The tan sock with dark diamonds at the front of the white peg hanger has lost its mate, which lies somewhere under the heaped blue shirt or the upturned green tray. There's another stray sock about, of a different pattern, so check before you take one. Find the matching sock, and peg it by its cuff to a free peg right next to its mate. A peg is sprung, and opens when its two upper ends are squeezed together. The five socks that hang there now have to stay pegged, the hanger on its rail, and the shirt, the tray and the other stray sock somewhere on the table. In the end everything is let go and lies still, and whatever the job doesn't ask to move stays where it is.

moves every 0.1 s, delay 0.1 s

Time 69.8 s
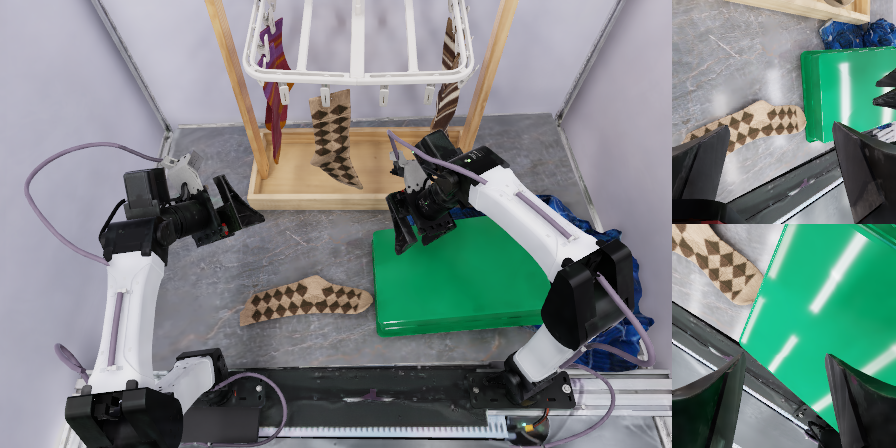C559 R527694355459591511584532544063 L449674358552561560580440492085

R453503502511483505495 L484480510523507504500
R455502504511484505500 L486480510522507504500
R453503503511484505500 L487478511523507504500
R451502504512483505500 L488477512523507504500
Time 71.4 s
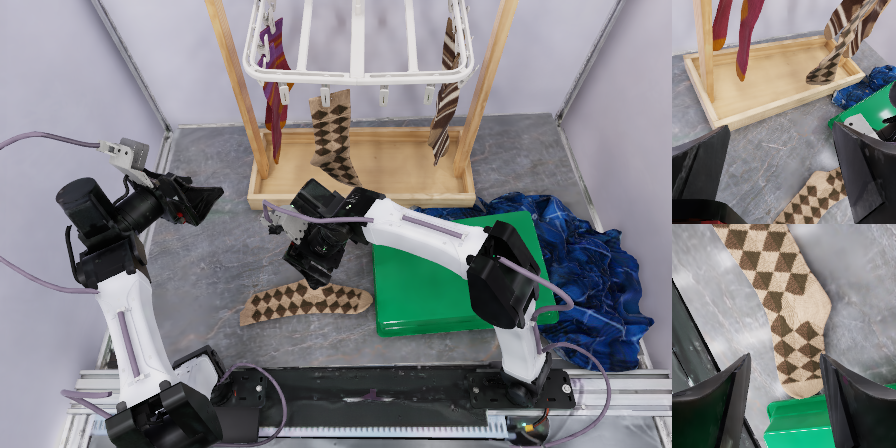C559 R475706345449586500530517594055 L434652368556512582581474448085

R451500498511483506500 L489474509522504504500
R451502496510483506494 L487474510522504504500
R451505495510483506494 L487474510523503504500
R456503496509485505500 L488475509521503504500
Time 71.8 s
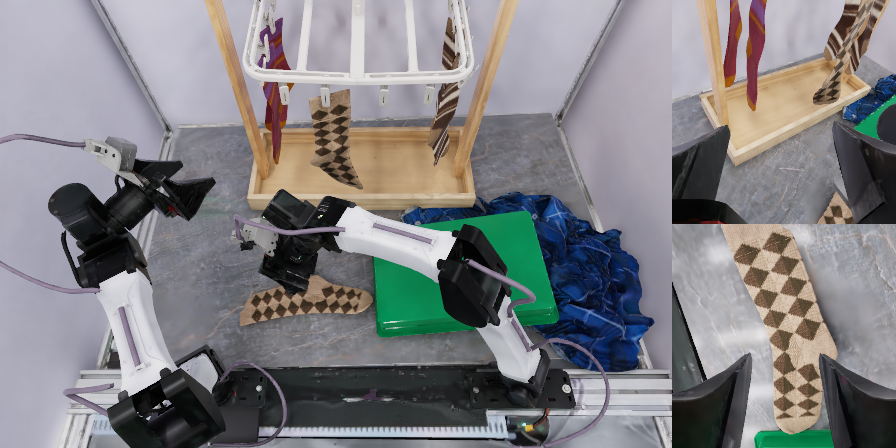C559 R462709343447585498513510599051 L431646370559498581580487441085

R457508495508486505500 L491481505515502504500
R457511494508486504500 L495486502510500503500
R466508495506489504500 L496492500506499502500
R468512495505490503500 L496496501503499501500
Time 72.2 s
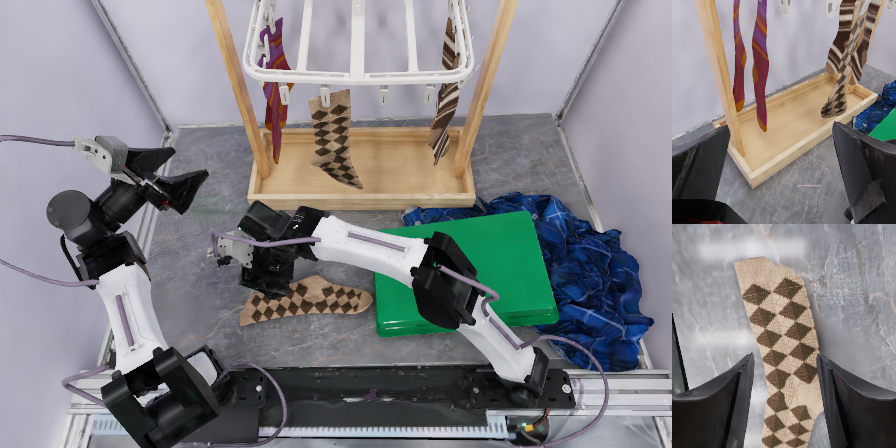C559 R452712341445583496501505600049 L430641372562490578578497437085

R473513494504492502500 L495499501
R471511496504493503500 L495500502
R478507496503495503500 L495501502
R482507495503495502500 L496502503
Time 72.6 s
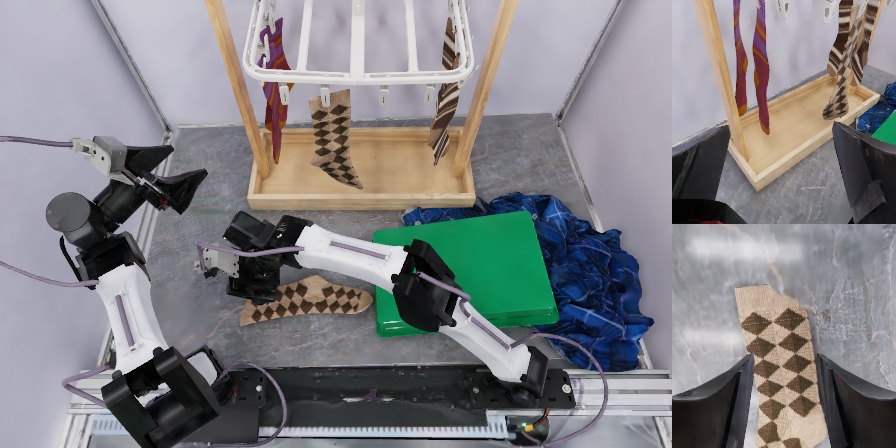C559 R443718340445583495492501600049 L430640371562488577578501437085

R484504497503496503500 L497503503
R481502498503496504500 L497503502
R483503497502497503500 L498502501
R483503497502497503500
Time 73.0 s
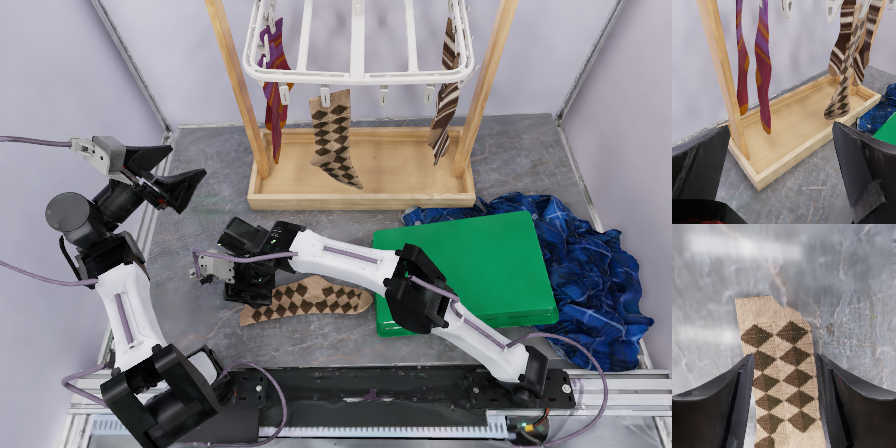C559 R440721339445583494489500599049 L429640372562488578578500438085

R485503496502497503500
R486503496502497503500
R485503497502497503500
R486500498502498503500
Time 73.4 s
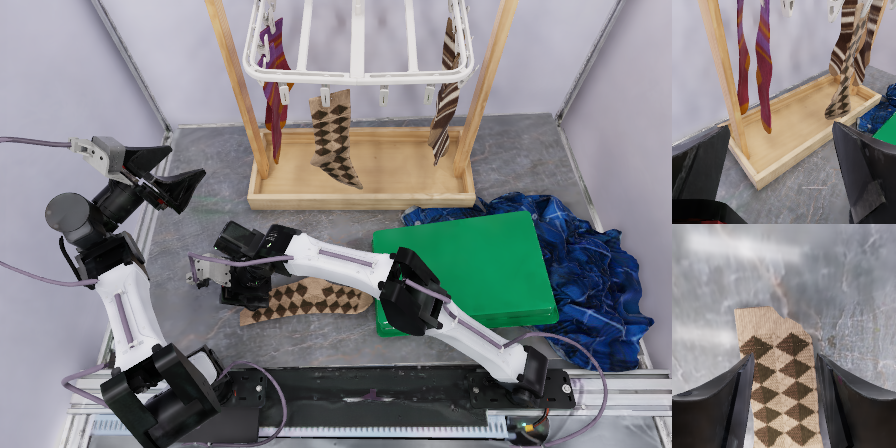C559 R438723339445583493488500599049 L429640372562488578578500438085

R488498498502498503500
R492498497
R492496497
R492496497501499503500
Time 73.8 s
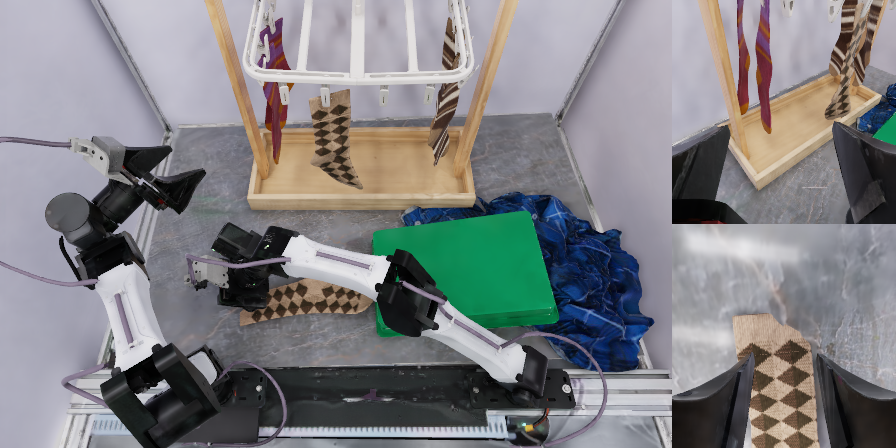C559 R437724339445583494487499599049 L429640372562488578578500438085

R492496498
R492496498
R493496499
R495498500
R498500501
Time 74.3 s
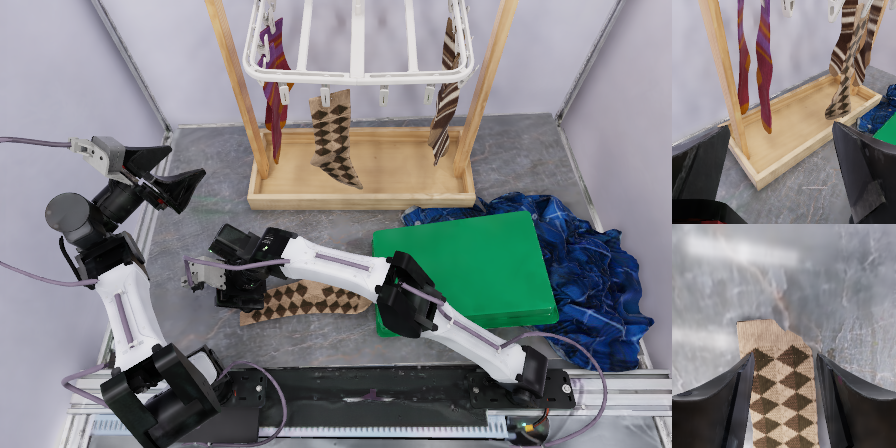C559 R435723338444582494486498599049 L429640372562488578578500438085

R499501502
R499501501
hold
R501502500
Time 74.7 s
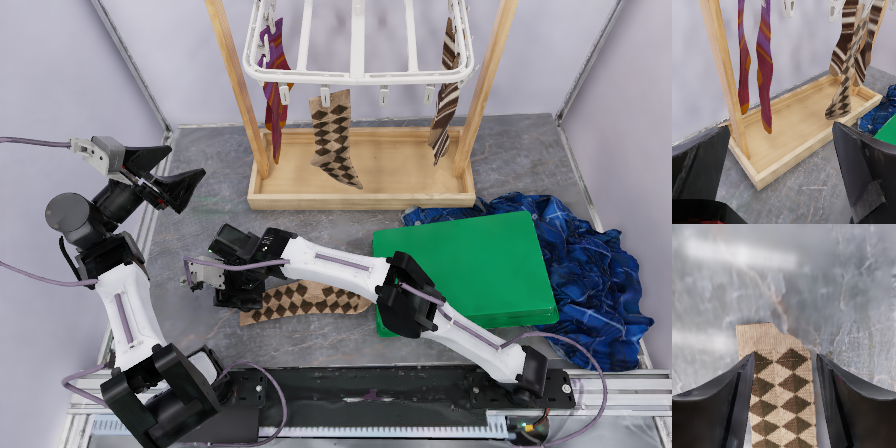C559 R434722338443582494486497599049 L428640372562488578578500438085

R502502500
R502503500
R502503500
R502503500
R502503500
R502502500
R502503499
R502502499
R502503499
hold
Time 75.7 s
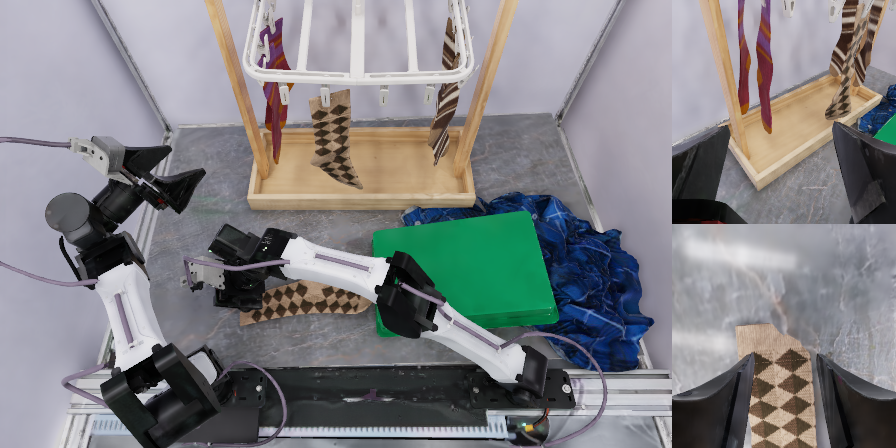C559 R434723338443582494486497599049 L428640372562488578578500438085

hold
hold
hold
hold
